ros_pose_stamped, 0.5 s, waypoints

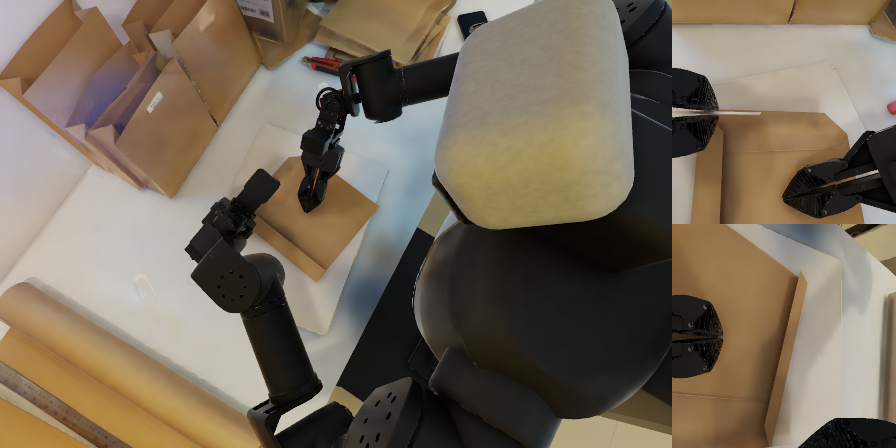R 362 -30 16, -12 71 -69, 98 18 1, 0. L 461 61 84, 28 -41 -87, -93 9 -35, 2. Camera 137 197 949, 15 -24 -96, -84 -54 0
right_pose: {position: {x: 0.3615, y: -0.0298, z: 0.0162}, orientation: {x: -0.586, y: -0.709, z: -0.255, w: 0.298}}
right_gripper: {position: 0.0000}
left_pose: {position: {x: 0.4609, y: 0.0609, z: 0.0838}, orientation: {x: 0.623, y: -0.738, z: 0.257, w: 0.025}}
left_gripper: {position: 0.0023}

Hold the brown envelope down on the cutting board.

right_pose: {position: {x: 0.3585, y: -0.0365, z: 0.0082}, orientation: {x: -0.595, y: -0.708, z: -0.246, w: 0.291}}
left_pose: {position: {x: 0.4604, y: 0.0654, z: 0.0758}, orientation: {x: 0.625, y: -0.737, z: 0.256, w: 0.024}}
left_gripper: {position: 0.0000}
